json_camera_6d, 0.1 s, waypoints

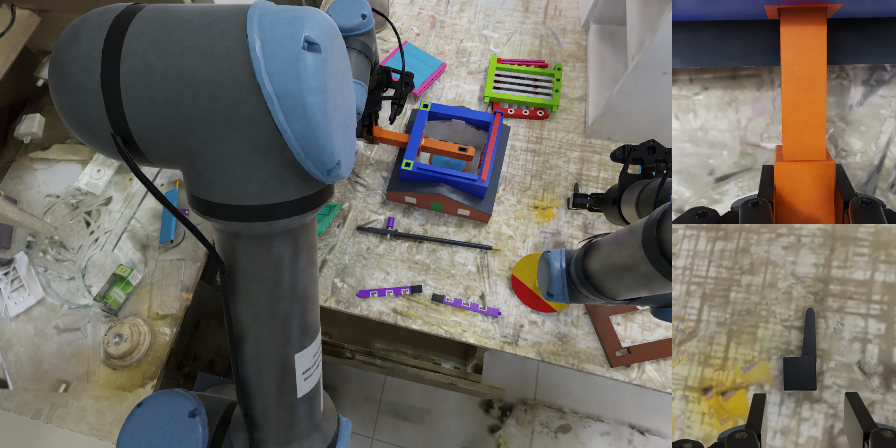R 490 -40 849, 8 -6 100, 99 10 -7, 41. L 77 -197 957, 19 41 89, -32 89 -33, 29. Camera 885, -13 -40 -91
{"right": {"position": [0.490, -0.040, 0.849], "rotation": [0.094, -0.993, -0.066, 0.993, 0.098, -0.071], "gripper": 0.041}, "left": {"position": [0.077, -0.197, 0.957], "rotation": [0.928, 0.220, -0.301, -0.318, 0.887, -0.333], "gripper": 0.029}}

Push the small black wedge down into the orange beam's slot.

{"right": {"position": [0.490, -0.037, 0.850], "rotation": [0.090, -0.994, -0.063, 0.993, 0.094, -0.068], "gripper": 0.041}, "left": {"position": [0.081, -0.197, 0.956], "rotation": [0.931, 0.212, -0.298, -0.312, 0.885, -0.346], "gripper": 0.000}}
